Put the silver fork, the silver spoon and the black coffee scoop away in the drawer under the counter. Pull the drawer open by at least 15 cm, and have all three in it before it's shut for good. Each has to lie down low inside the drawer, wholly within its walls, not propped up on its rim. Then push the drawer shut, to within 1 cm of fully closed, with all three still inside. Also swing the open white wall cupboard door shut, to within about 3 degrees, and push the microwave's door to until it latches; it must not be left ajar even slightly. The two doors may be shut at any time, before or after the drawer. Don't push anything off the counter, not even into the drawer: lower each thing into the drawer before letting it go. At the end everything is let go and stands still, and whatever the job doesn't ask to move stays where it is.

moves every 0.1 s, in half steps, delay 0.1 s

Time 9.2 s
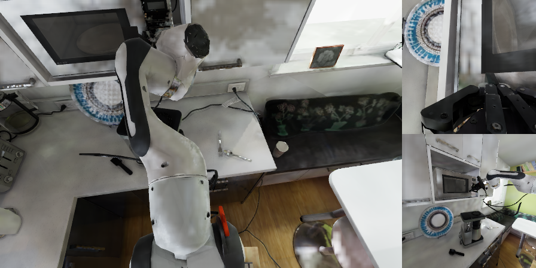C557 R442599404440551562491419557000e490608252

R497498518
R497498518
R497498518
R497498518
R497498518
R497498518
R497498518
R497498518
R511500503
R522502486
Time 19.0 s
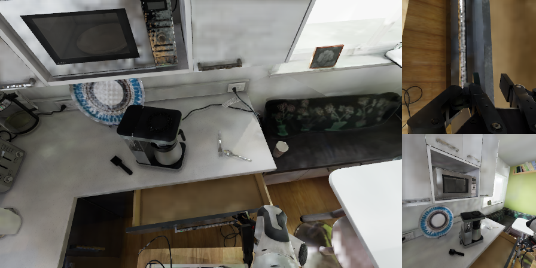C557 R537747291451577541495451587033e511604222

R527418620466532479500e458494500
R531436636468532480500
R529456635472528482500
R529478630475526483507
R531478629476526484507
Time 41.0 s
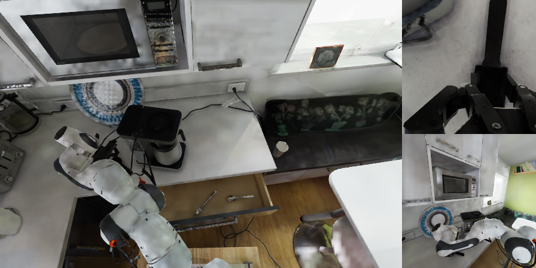C557 R377745366534594505446523419041e441665282

R503500501500500500460
R503500501500500500460
hold
hold
hold
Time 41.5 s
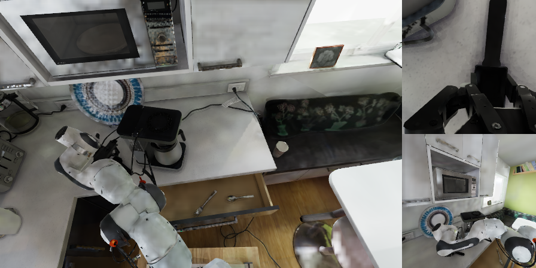C557 R377745366534594505446523419040e441664282

hold
R500480500
R500458500
R495430492
R488418481
R470448448500504500490
R459482422500508500490
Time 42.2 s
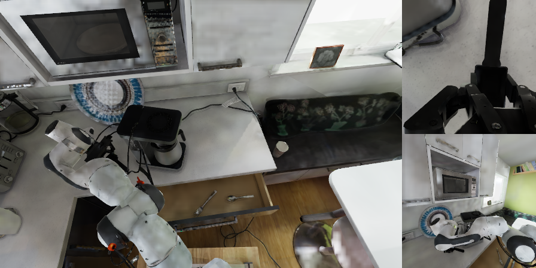C557 R375731364533594505446523419040e441659280

R473508392499526503490
R497506384500544507490
R523498385499552510490
R526500390501552509490
R527506396500552507490
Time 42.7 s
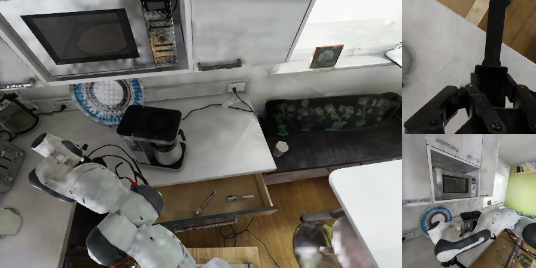C557 R372730336529596495421521442040e447639271

R529506402500552507490
R544502419501554509490
R553502430501554509490
R566506447501552509490
R572506460501552509490
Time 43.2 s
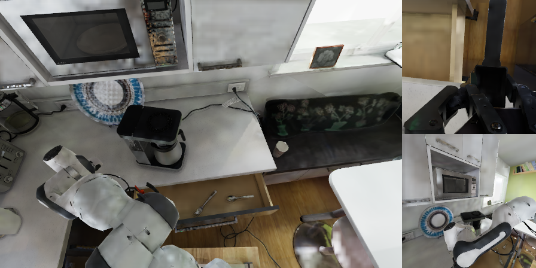C557 R383731314517597484402515488040e461620259

R581506475501552509490
R589504485501552509490
R597506496501552509490
R599506500502552511490
R600506502502552511490
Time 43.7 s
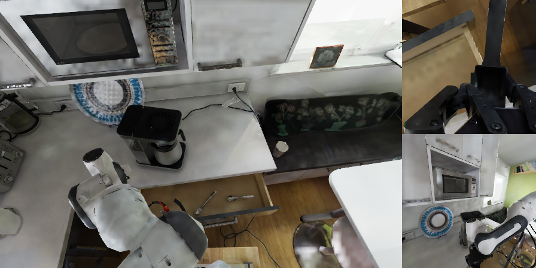C557 R406732310501598480407509536040e476608247

R600504499501552509490
R599508500501552509490
R598510503501552509490
R592540504501548509490
R584566502501544509490
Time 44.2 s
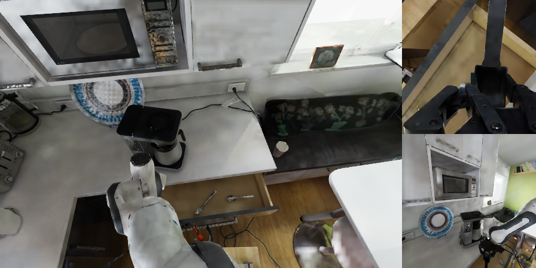C557 R433735310485598484435502576040e488604236

R550604504501528506490
R521622503502512503490
R495630508
R494630509
R492612510
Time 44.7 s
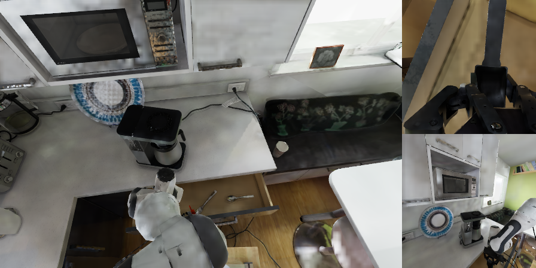C557 R444764309480597488450501586040e482609251

R492600510
R495570510e487548574
R495550508e499536555
R497530507
R496526505
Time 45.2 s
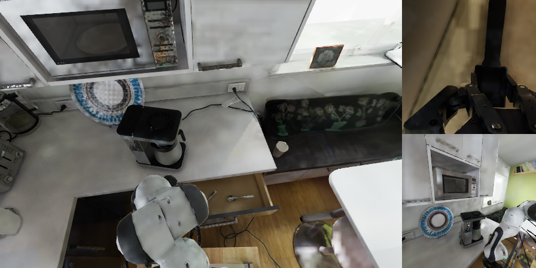C557 R443784310479597488450500586040e474620271

R494516506
R496506505
R496500505500500500521
R495500503500500500521
R498500504500500500521
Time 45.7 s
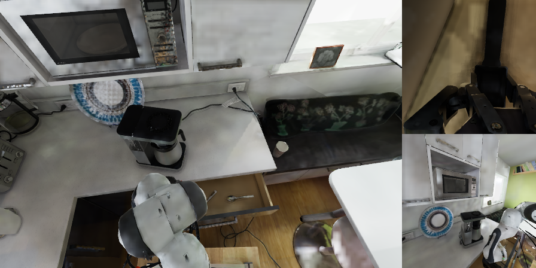C557 R443787310479597488450500586044e474623273

R499500503500500500515
R499502503500500500505
hold
hold
hold
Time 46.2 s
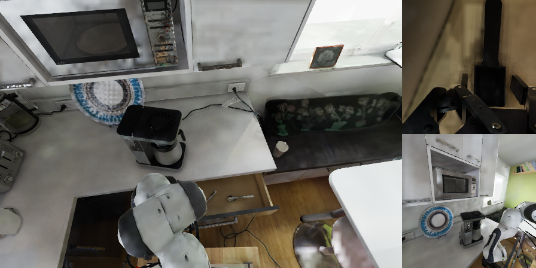C557 R443787310479597488450500586061e474622273

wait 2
R500478500
R498458501
R496410498
R497380492
R498366485498496497500
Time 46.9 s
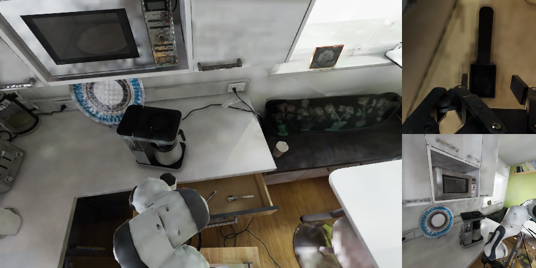C557 R442775311479597488449499586061e476616264

R499374479499490494500
R497414464501472483490
R493444448506458475490
R488476439506454472482
R489484444508454474490
